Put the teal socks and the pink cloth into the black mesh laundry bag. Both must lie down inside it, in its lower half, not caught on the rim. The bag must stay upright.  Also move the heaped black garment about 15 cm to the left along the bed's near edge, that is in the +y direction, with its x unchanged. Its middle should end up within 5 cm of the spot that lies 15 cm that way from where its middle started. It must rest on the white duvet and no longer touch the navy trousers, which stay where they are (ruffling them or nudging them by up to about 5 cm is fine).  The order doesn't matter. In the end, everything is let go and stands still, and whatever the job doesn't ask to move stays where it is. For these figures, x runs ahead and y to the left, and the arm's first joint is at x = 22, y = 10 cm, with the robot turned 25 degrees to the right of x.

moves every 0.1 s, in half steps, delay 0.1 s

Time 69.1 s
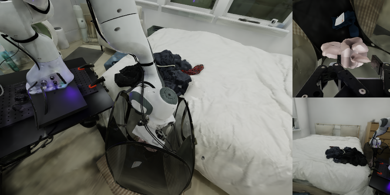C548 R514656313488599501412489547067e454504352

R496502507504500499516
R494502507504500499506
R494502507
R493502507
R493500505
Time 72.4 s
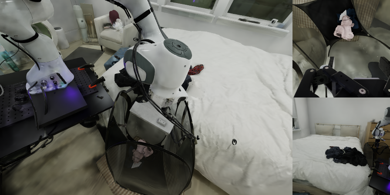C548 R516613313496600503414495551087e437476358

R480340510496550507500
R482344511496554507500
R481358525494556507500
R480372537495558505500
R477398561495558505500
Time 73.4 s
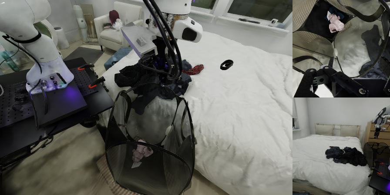C548 R512571331498600504459496591087e411458369

R470494588495540505500
R473496591493538503500
R480498567493530503500
R482498568494530501500
R482500568494532501500
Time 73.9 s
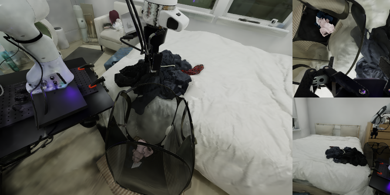C548 R507570348497600505479495598087e404455372

R482500576494534501500
R487500563494528499500
R486498567494528499500
R486498571494532499500
R484500578494534501500
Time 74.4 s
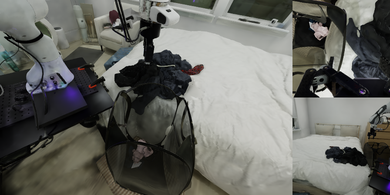C548 R504571362498600505496495600087e399454374

R489498565494528501500
R488498567494528499500
R488500569494532499500
R486500579494536499500
R489500563494528501500
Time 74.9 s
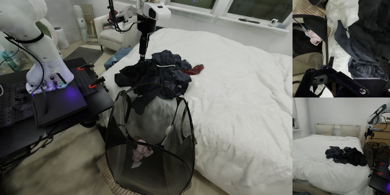C548 R501571377498600504513496599087e395453376

R490498567494528499500
R490500569494532499500
R490500580494536499500
R491500565494528499500
R492500568494528499500
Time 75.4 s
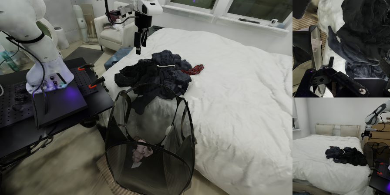C548 R498572392499600503529497596087e393453378

R491500572494532499500
R490500580496534499500
R493500566496528499500
R492500570496530499500
R491500574496532499500
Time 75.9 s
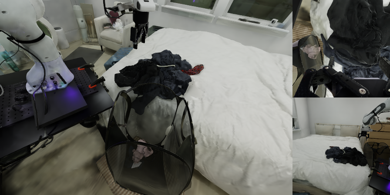C548 R495572407499600502544498590087e392452380

R491500582496534499500
R494502570496528501500
R497502565496526501500
R503502554496524501500
R506502548496522501500
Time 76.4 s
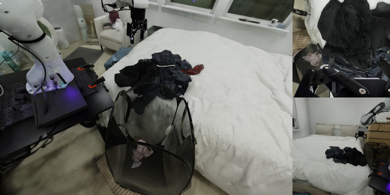C548 R491572420500600501558499582087e391452382

R509504545496520501500
R514504540498518502500
R517504536498516502500
R520504533498514502500
R518504530498512502500
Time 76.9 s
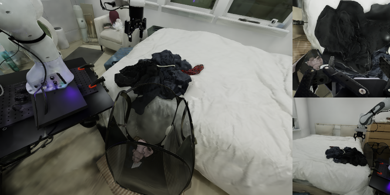C548 R489572426500600501565499576087e391453383

R518504530498512502500
R518504532498510502500
R519502528498510502500
R520502522498508502500
R521502517498506502500
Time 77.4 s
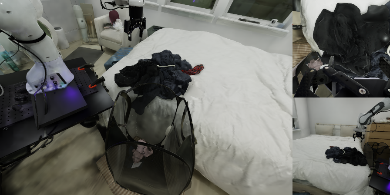C548 R488573429500600501568499573087e392453383

R522502513498506502500
R522504513498506502500
R522504513498504502500
R518504510
R513504507
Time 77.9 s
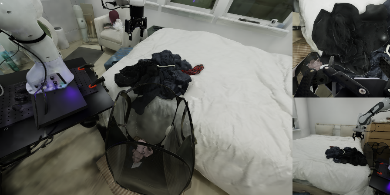C548 R490573431501600501569499572087e393453384

R508502502
hold
R497496495
R493494494
R493494496
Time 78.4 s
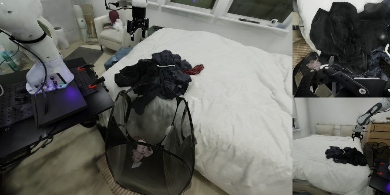C548 R492574432500600500570500572087e396453385

R493496496
R495496497
R495496497
R496496497
R496496497
R496498497
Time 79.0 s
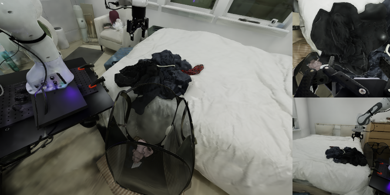C548 R491573431499600500570500572087e396453384

R496500497
R496502497
R496504497
R496504499
hold
hold
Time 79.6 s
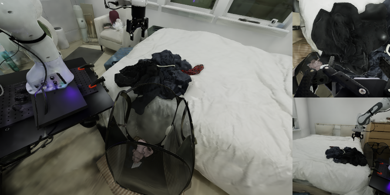C548 R491573431499600500570501572087e396453384

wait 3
R511528498
R519558496
R527578495
R536598495500502500500
R542606496
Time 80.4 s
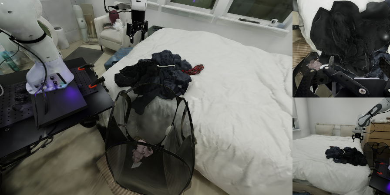C548 R492578430500600500569500572087e398454385

R542604496
R544606497
R546604497
R547598499
R549598502
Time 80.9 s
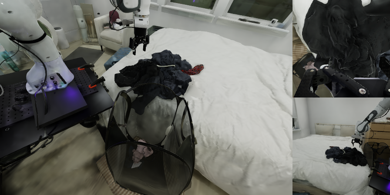C548 R495595428500600500569500572087e411458388

R546592503
R544586505
R538562506
R531554506
R527546508
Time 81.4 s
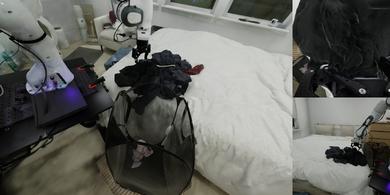C548 R499609427499600500569501572087e422463391

R525544507
R523536507
R521534506
R521532506
R521534506
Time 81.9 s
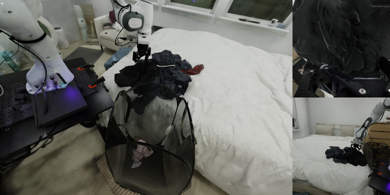C548 R500614428499600500569501572087e426466392

R521534506
R519536506
R519534506
R519528508
R519522508
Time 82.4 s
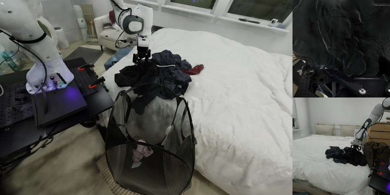C548 R500617427499600500569500572087e428468393

R519518508
R519518506
R519518506
R517518506
R512516502
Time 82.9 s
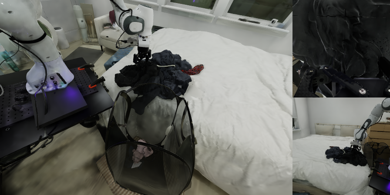C548 R501617428500600500570500572087e429468393

R508514502
R502508500
R498506498
R496504497
R494504499
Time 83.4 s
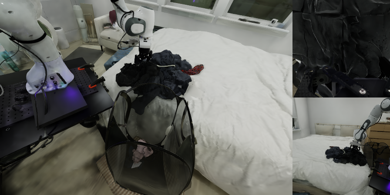C548 R503619429500600500570500571088e430470394

R494504499
R494502499
R494502499
R494502499
R494502499
R495502497
R494502499
R494502499500500502460
R494502499500500502460
R493504496500500502460
R485508493497500504460
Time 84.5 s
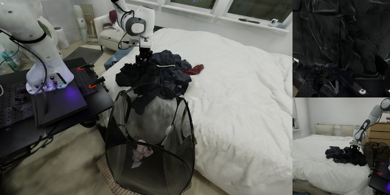C548 R505618429501600501570498571068e430470394

R480512488497500504460
R475514485497500505460
R470518488496500507460
R470518488498500508460
R470518488498500508460
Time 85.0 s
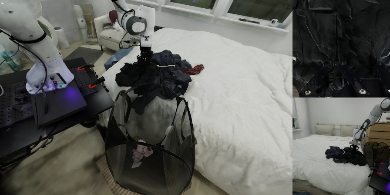C548 R506617430503600501570497571046e430470394

R470518488498500508490
R470518488498500508490
R470518488498500508490
R470518488498500508490
R470518488498500508490
R470518488498500508490
R470518488498500508490
R470518488498500508490
R470518488498500508490
R470518488498500508490
R470518488498500508490
R470518488498500508490
R470518488498500508490
R470518488498500508490
R470518488498500508490
R470518488498500508490
R470518488498500508490
R465498491498500508490
R458480494498500508490
R438468502502500513490
R420458512507500516490
R399456522512500521490
R388456530516498522460
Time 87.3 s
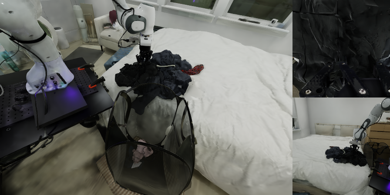C548 R503616431501600502571498570042e429469394

R379460534518498524460
R500500500500500500466
R500500500500500500474
R515496495498500498480
R499492504502500500490
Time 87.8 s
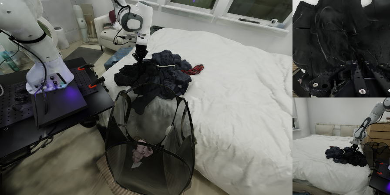C548 R496615434494600505572500570005e426467393

R501484506
R503480507
R503478507
R503478507
R501478506
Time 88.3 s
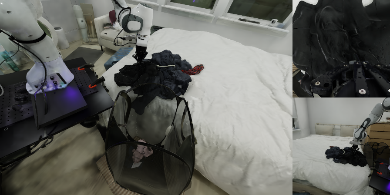C548 R496616434494600505572501570000e427467393

R497480504
R496484501
R492488498
R491494496
R487500493
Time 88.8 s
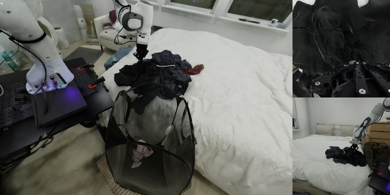C548 R497614435496600506571499570000e426467393

R487502493
R491502494
R495500497
hold
hold
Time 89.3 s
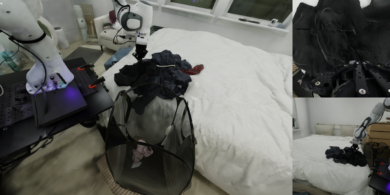C548 R495614434494600506572500570000e426466393

hold
hold
hold
hold
R504466499500500500514
R506432499500500500514
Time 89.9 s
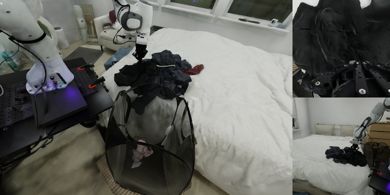C548 R495614434494600506571500570002e425466392

R518404491500500500527
R531388486500500500518
R553408472505494505534
R569434461508490510524
R576464456509488514515
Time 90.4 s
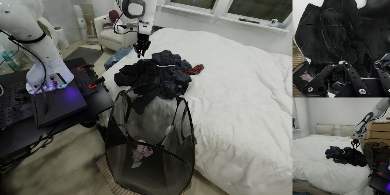C548 R499598431493599507570500571038e418461389

R587488452511486515520
R595506456511486517514
R598516461511486517511
R602522460509486516516
R606524458511486517515
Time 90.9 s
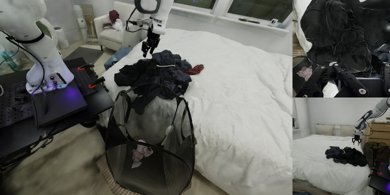C548 R510591421483598513564501577065e424464385

R604524460509486514511
R606532458511486517511
R606540458509486516510
R602546462509486516507
R583544472506490511500
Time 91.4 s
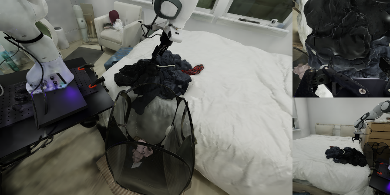C548 R524592413473595517555501583088e437473382

R574548478504492509500
R563548482502494509500
R559546483502494509500
R553544482501496506500
R548542483499496504500
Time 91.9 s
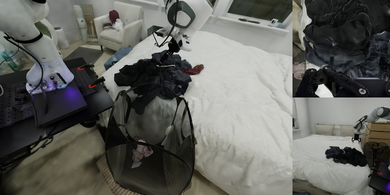C548 R532597409466592520551500586087e447484380

R544538484499498504500
R540536486497498504500
R538534485497498504500
R536534485497498504500
R534534484
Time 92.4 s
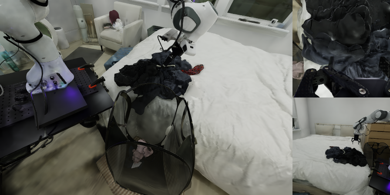C548 R536599407463590522549499587087e451490379

R529532486
R525530487
R520526490494500501500
R518524489494500501500
R516522491494500501500
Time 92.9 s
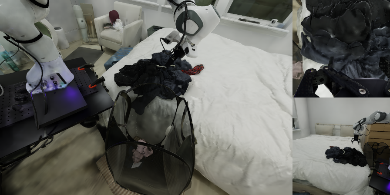C548 R538601407462590522548498588087e454494379

R514516493494500501500
R509508496
R504500499
R502494500
R498494500
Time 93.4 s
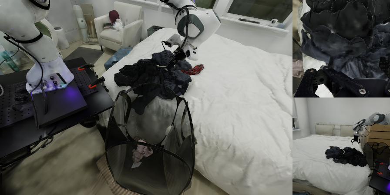C548 R540604406462590520548500588087e456498379

R496496497
R496498497
R495498497
R496498499
R496498501
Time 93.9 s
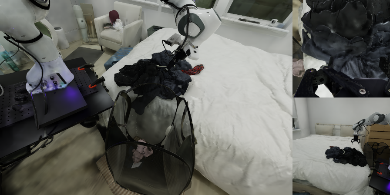C548 R541604406462590520548501588087e456498380

R496498501
R496498501
R481502512
R469506520500498498500
R459508528
R468506526
R470504525
R474502519
R476502518
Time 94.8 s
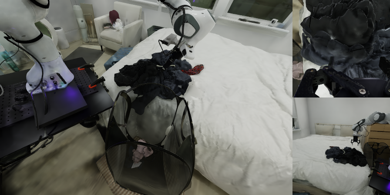C548 R536605409460590518547502588087e454495381

R478504518
R480504520
R481504521
R481502521
R486502518
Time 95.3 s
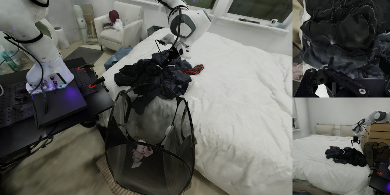C548 R532606411460590518546503589087e453492382

R489500514
R493498513
R496498511
R498498512
R500498512
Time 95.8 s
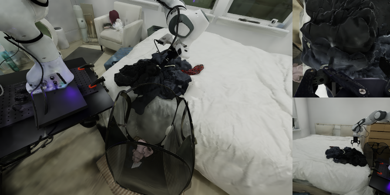C548 R531606411461590518546503589087e452491382

R498498510
R498498508
R499498504
hold
hold
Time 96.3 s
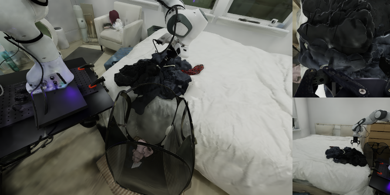C548 R531606413462591519547501588087e451489382

hold
hold
R502502498500500500460
R502502498500500500460
R502502498500500500460
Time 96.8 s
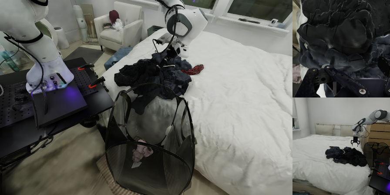C548 R531606413462591519547501588078e451489382

R502502498500500500460
R502502500500500500460
R502502500500500500460
R502502500500500500465
R502502500500500500476
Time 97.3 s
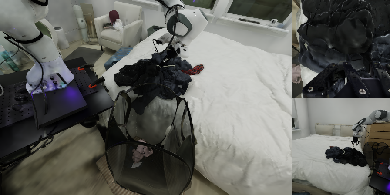C548 R531606413462591519548501588028e451489382

R502502500500500500486
hold
hold
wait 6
R500520500
R498538498498500500500
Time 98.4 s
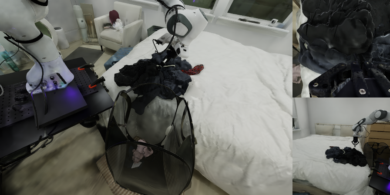C548 R531606413463591519548501588008e451490382

R492552498498500498500
R488558500
R474548505
R467532510
R460518514
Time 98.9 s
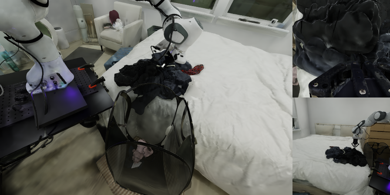C548 R529615413463591520549501587008e452492382

R456508516
R454502513
R455496511
R451494510
R453494511
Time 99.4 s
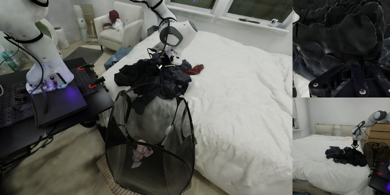C548 R526619415465592520548500588008e452491383

R451496510
R447500512
R444502513
R440504514497498505500
R440506514497498505500
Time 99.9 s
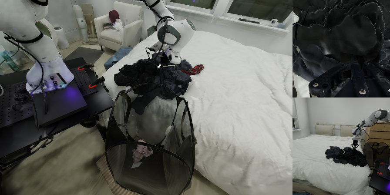C548 R525618416467592520548499587008e450489383

R442506513498498508500
R445506511498498508500
R447508510498498508500
R449510510498498508500
R449510510498498508500
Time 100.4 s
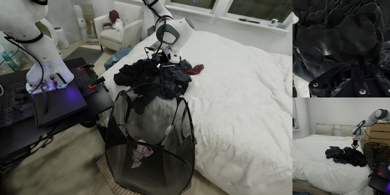C548 R524618416467593519548499587008e449488383

R449510510498498508500
R449508510498498508500
R449508510498498508500
R449508510498498508500
R449510510498498510500
R449510510498498510500
R449510510498498510500
R449510510498498510500
R500500500500500500500
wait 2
R496500501
R495500503
